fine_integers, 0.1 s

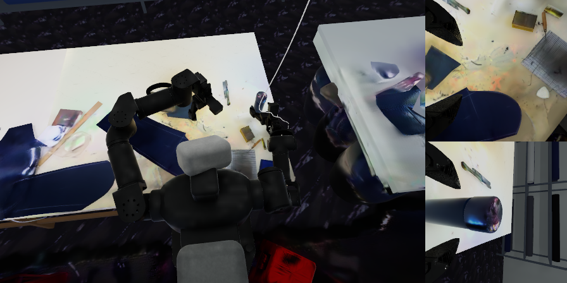R 608 -353 91, 94 9 -33, 9 -100 0, 92. L 479 -16 213, 0 0 -100, -55 84 0, 92. Camera -186 -15 1210, 46 -3 -89, -10 -99 -2
60778,-35288,9058,-25112,-1152,-17904,9240,47868,-1609,21277,-8916,30066,51,9218

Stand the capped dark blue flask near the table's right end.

57207,-35772,10295,-25081,-1132,-17903,9232,47878,-1615,21290,-8902,30072,49,9240
